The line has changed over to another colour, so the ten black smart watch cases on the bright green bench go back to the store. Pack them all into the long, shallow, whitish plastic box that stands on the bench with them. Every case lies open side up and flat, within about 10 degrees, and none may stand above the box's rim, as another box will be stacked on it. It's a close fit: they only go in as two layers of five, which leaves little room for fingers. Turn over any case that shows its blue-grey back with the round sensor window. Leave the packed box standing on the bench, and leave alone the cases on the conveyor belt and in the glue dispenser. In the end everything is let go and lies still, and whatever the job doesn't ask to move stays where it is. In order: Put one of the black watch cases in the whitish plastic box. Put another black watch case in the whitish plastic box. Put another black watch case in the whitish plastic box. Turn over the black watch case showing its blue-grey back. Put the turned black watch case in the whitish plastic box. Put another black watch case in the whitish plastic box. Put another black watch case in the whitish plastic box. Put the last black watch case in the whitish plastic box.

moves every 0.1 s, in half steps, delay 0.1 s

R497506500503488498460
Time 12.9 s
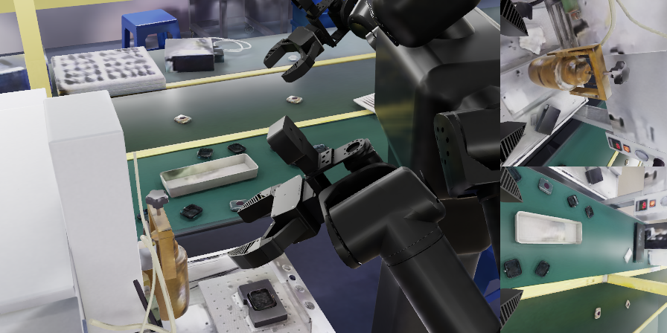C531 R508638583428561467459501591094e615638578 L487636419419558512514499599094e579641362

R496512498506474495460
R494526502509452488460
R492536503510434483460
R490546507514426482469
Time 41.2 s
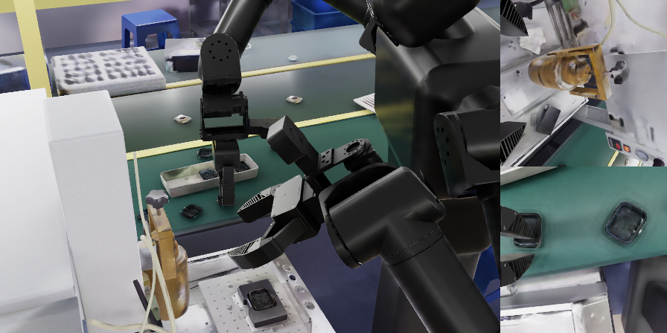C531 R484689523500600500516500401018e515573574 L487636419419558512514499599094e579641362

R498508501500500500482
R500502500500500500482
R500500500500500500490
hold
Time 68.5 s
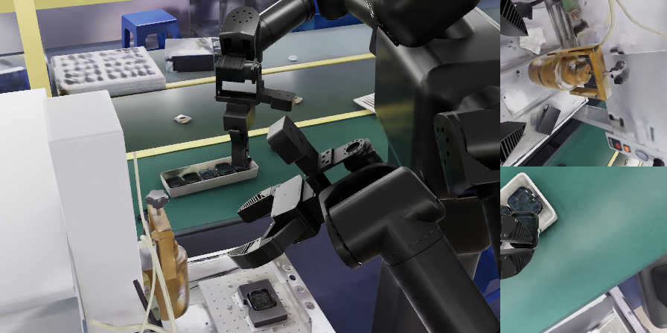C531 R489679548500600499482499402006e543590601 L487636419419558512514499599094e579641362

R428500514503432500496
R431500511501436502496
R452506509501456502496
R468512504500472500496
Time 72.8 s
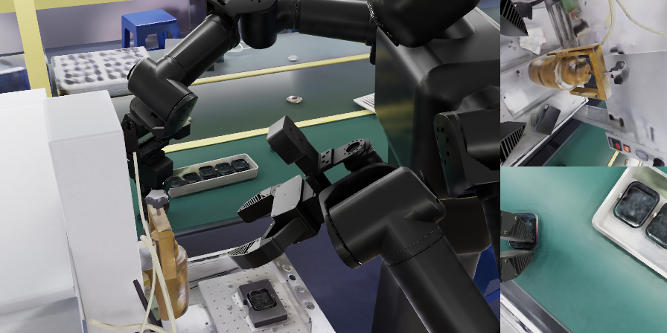C531 R444691510499600500586500448008e501589540 L487636419419558512514499599094e579641362

hold
R502480499e500500507
R502460499e502488509
R506448508499506498496
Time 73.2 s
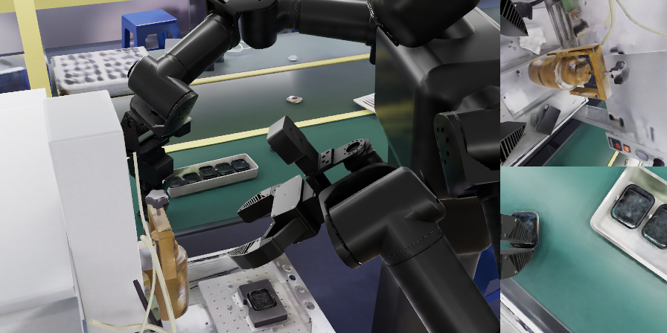C531 R445689511500600501585501448006e501588542 L487636419419558512514499599094e579641362

R512440526500514500496
R525458561500530503496
R542478583498540501496
R549494596499544498496
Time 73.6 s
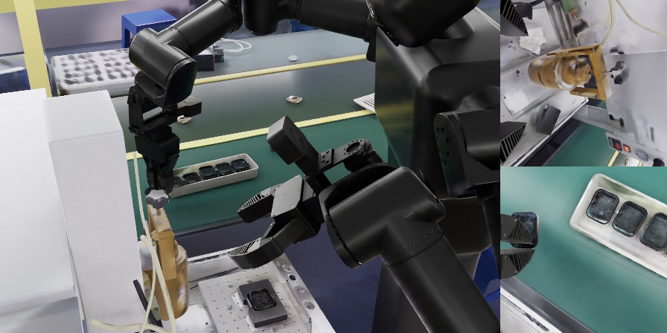C531 R449679520499600501576501435005e504584552 L487636419419558512514499599094e579641362

R550498590499546498496e535492591
R546502585497542500496e541484585
R538502594501540502496
R531508564502528499496
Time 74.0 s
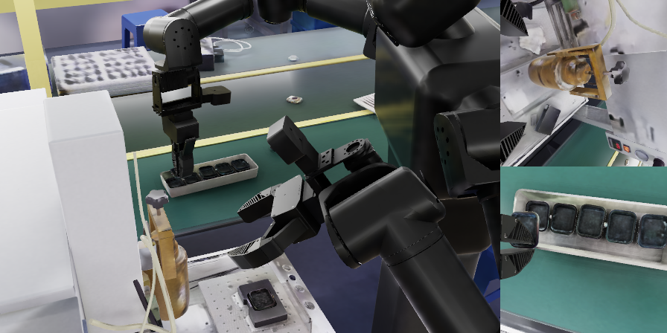C531 R459679539500600499550500414005e511584570 L487636419419558512514499599094e579641362

R520512540502518499496
R510508513500508500496
R503504508
hold
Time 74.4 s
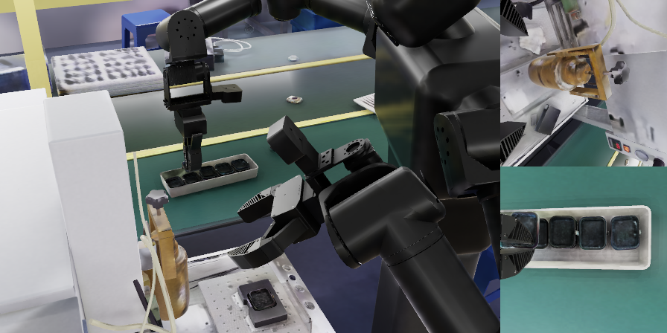C531 R463681546500600500540500408005e515584577 L487636419419558512514499599094e579641362

hold
R500518500
R500534500
R503534498
R502526499
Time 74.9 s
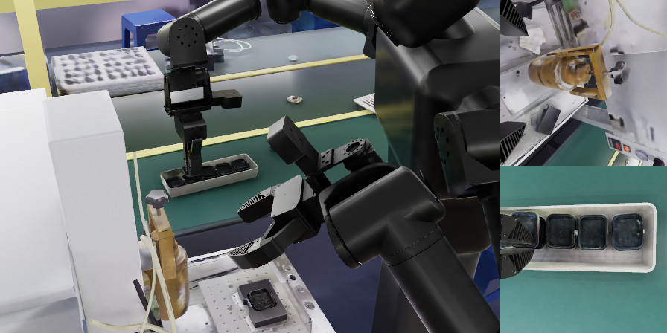C531 R463685546500600500540500408005e515586577 L487636419419558512514499599094e579641362

R500514500500500500514
R501506502500500500507
R500494500
R500486500
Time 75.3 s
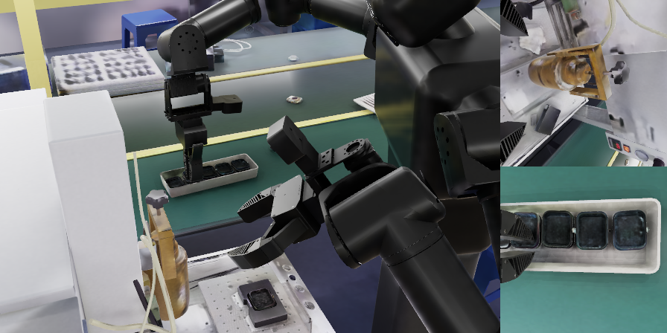C531 R463687546500600500540500408012e515587577 L487636419419558512514499599094e579641362

R501470502
R501460502
R520464520501516502500e526470531
R541472539501532502500e550474557
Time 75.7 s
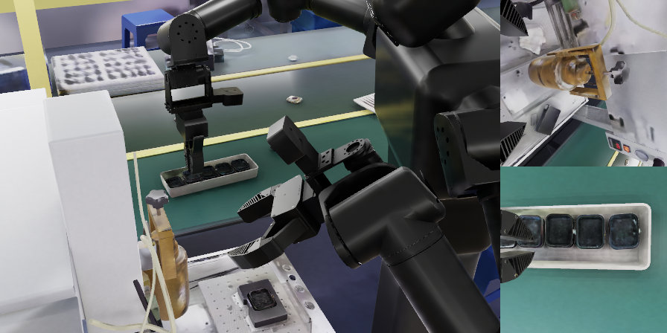C531 R464682546500600500538500407012e517585579 L487636419419558512514499599094e579641362

R566488568502546499514
R578498571500552500514
R586502575500554500511
R589500569497554500500
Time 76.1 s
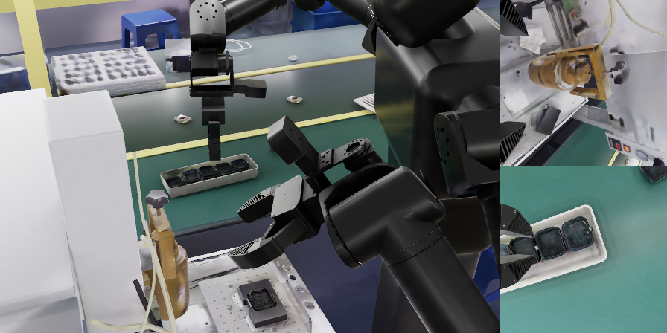C531 R478679560500600501504501400023e533584594 L487636419419558512514499599094e579641362

R585500567498556501500
R583500565500556500500
R585498564497554500500
R583500565498554501500
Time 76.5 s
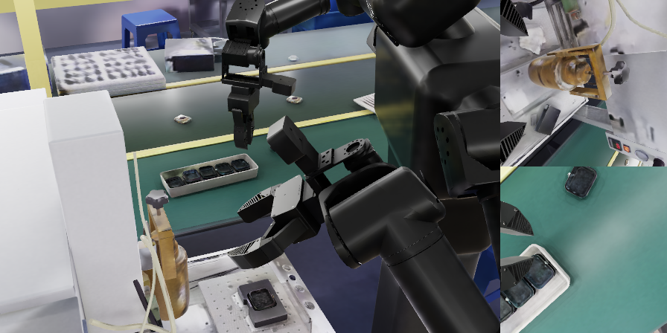C531 R496679575500600501462501407026e561591607 L487636419419558512514499599094e579641362

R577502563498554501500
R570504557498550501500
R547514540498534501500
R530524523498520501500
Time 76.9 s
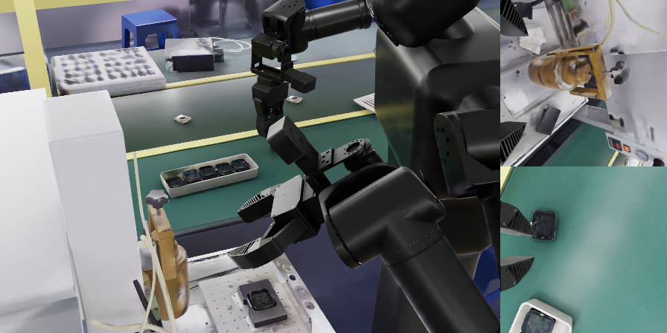C531 R511681588500600500431500427026e586601608 L487636419419558512514499599094e579641362

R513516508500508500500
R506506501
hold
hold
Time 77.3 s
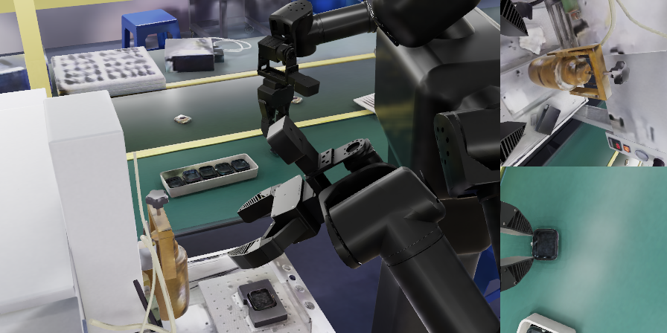C531 R513683590500600500427500432026e591602607 L487636419419558512514499599094e579641362

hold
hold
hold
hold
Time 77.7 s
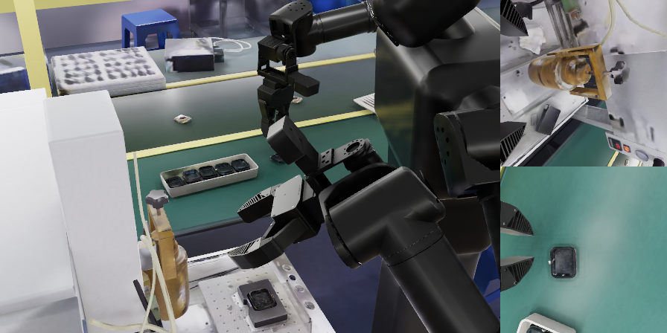C531 R513683590500600500427500432026e591602607 L487636419419558512514499599094e579641362

R499488496
R501476492
R499480456500496503500
R497490422500494503500
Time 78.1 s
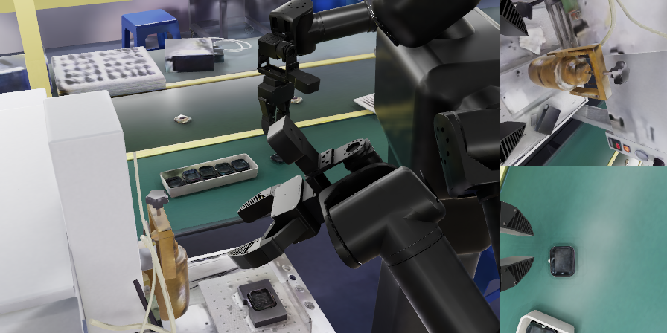C531 R514681588500600500427500431026e590602607 L487636419419558512514499599094e579641362

R500510430500492500500
R501528457499494498500
R503522480
R502506493
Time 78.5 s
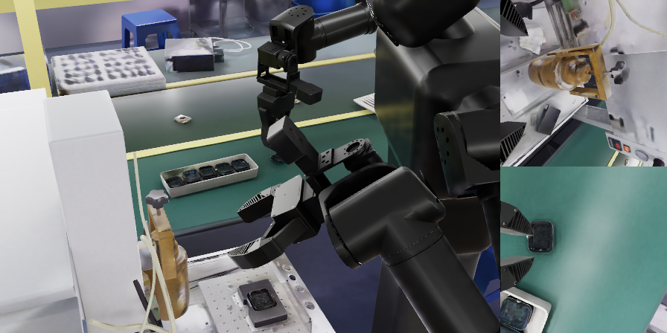C531 R513683577500600500430500429026e588602607 L487636419419558512514499599094e579641362

hold
hold
R498512494500500500491
R499526488500500500491
R502530489500500500494
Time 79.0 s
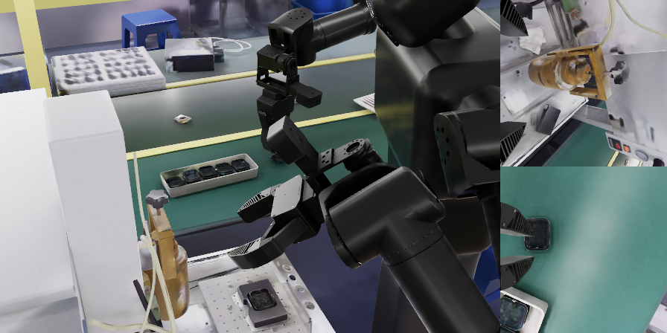C531 R513685576500600500430500429022e587601608 L487636419419558512514499599094e579641362

R502530493
R503524498
R503518500
R500508503500500500482
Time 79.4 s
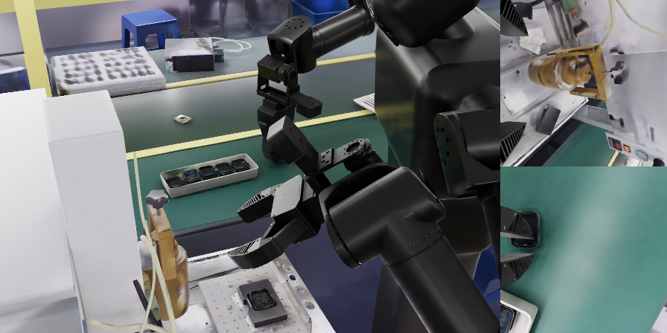C531 R513690574500600500430500429018e585601608 L487636419419558512514499599094e579641362

R500502503500500500482
R498500501500500500490
R500500500500500500495
R500478500500500500495
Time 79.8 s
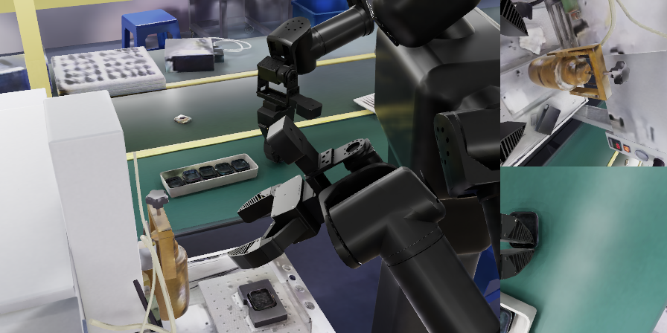C531 R513691574500600500430500429006e585601608 L487636419419558512514499599094e579641362

R501454502500500500495
R476442488500488503495
R453442477500476503495
R422462463501460502496
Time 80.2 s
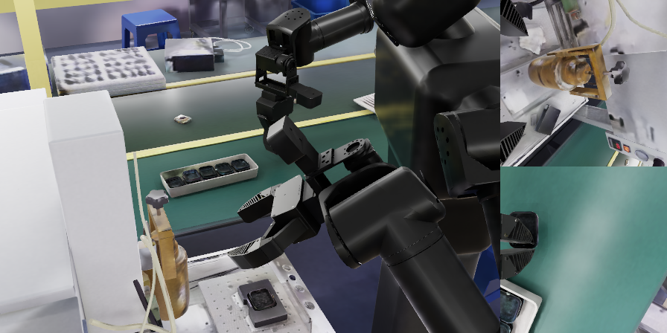C531 R511682573500600500434500424006e582599608 L487636419419558512514499599094e579641362

R403486453501446502496
R398496447500442500496
R399500451502444499496
R399502451503442500496
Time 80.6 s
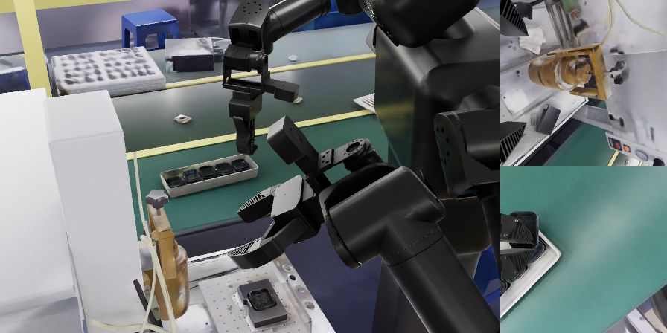C531 R492679562500600499469499405006e553589604 L487636419419558512514499599094e579641362

R396500451503442500496
R397498449503444500496
R397498449503444500496
R404500452500450500496
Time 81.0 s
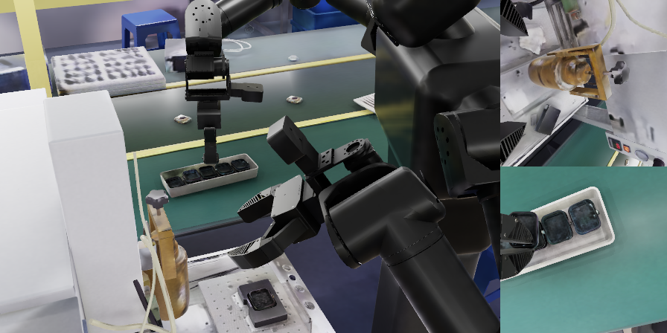C531 R471679550500600500513500401006e525581587 L487636419419558512514499599094e579641362

R411500454500456500496
R435508466500468500496
R457512469500478500496
R481510492500490500496
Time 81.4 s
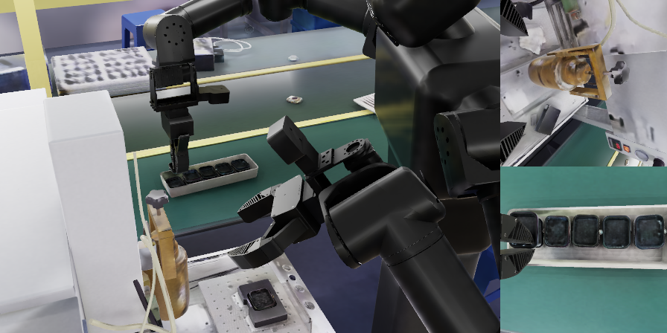C531 R455680542500600500542500409006e510582569 L487636419419558512514499599094e579641362

R496502495
Re502490499
Re499490496
hold
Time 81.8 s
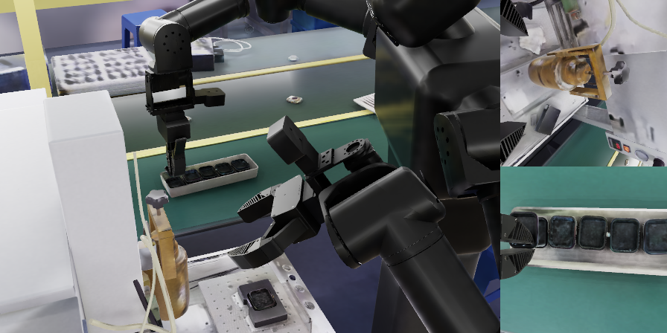C531 R454681541500600500544500410006e509582566 L487636419419558512514499599094e579641362

hold
hold
hold
hold
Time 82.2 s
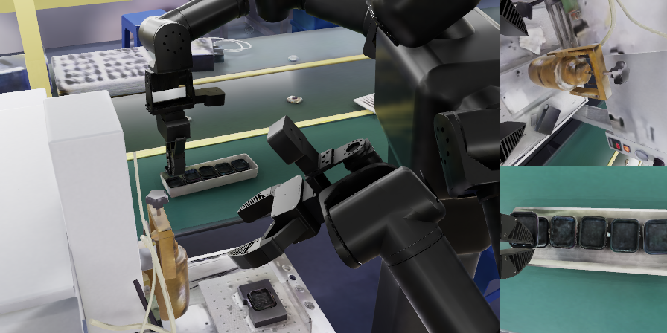C531 R454681541500600500544500410006e509582566 L487636419419558512514499599094e579641362

hold
hold
hold
R499516498
R499534498
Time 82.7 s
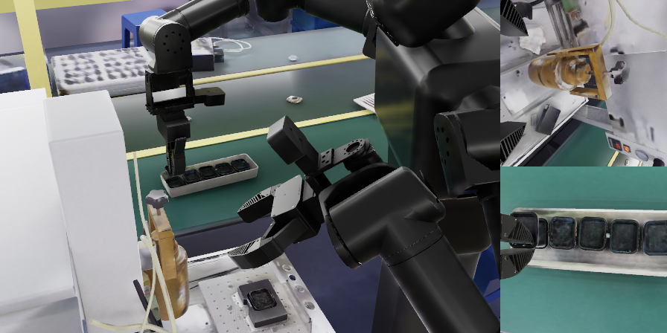C531 R453682541500600500544500410006e509582566 L487636419419558512514499599094e579641362

R501536502
R502526503
R501514502500500500514
R501506502502500499507
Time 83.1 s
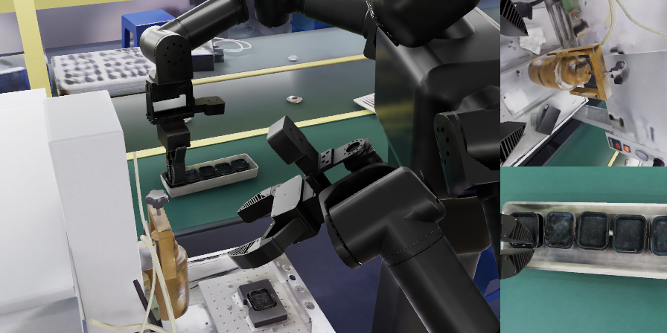C531 R453687541500600499545500410006e508585565 L487636419419558512514499599094e579641362

R501496502
R501488502
R500472503
R500462503
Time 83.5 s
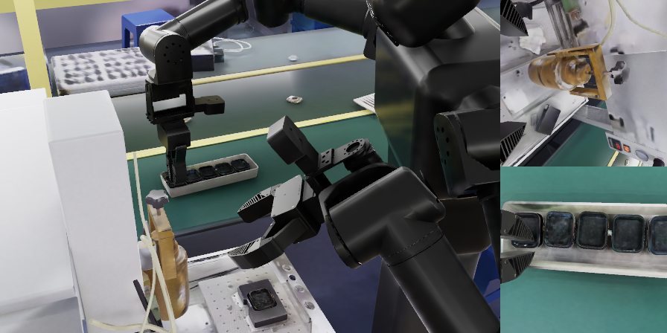C531 R454686541501600500545500411012e508584565 L487636419419558512514499599094e579641362

R495438506500502503500
R494418515500504503500e511444502
R490428517500506503540e509446496
R490448520503504500540
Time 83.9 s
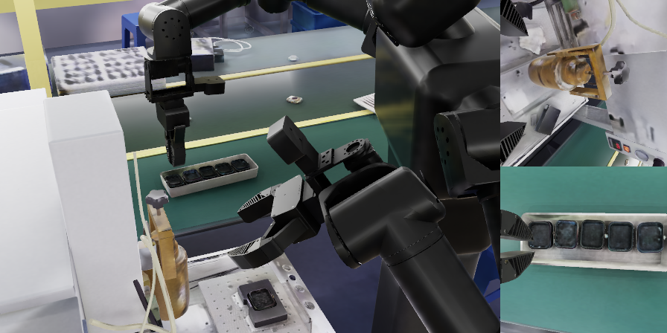C531 R453671543499600499542500409022e510576566 L487636419419558512514499599094e579641362

R497478512502502499540
R495492504501500502540
R500500503500500500540
R500500503500500500531
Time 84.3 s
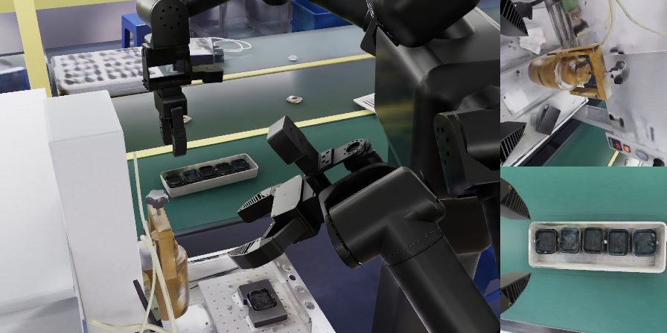C531 R453668544500600500542500409070e510573565 L487636419419558512514499599094e579641362

R500500503500500500517
R500500503500500500507
hold
hold
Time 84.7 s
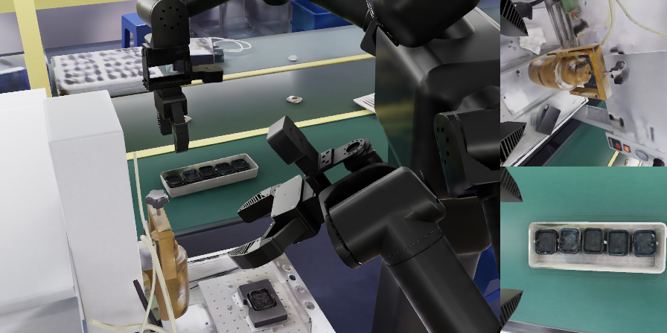C531 R453668544500600500542500409095e510573565 L487636419419558512514499599094e579641362

hold
hold
hold
hold
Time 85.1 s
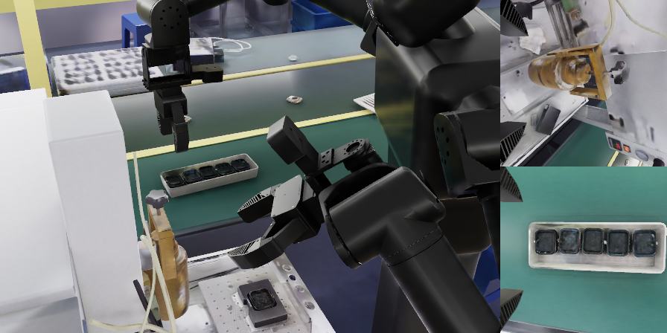C531 R453668544500600500542500409095e510573565 L487636419419558512514499599094e579641362

hold
hold
hold
hold
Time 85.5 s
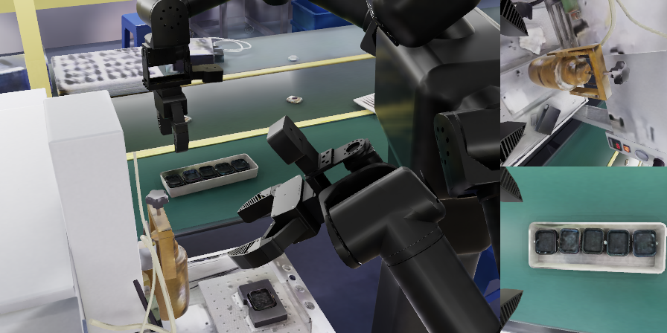C531 R453668544500600500542500409095e510573565 L487636419419558512514499599094e579641362

hold
hold
hold
hold
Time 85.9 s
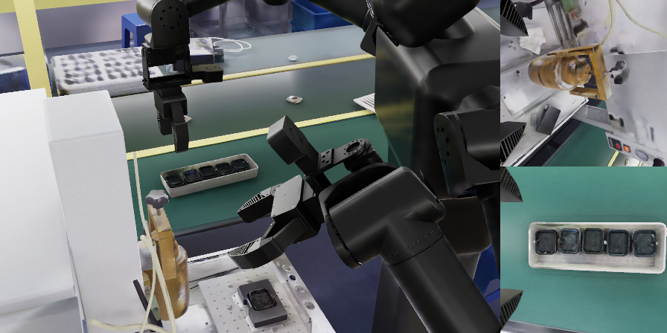C531 R453668544500600500542500409095e510573565 L487636419419558512514499599094e579641362

done
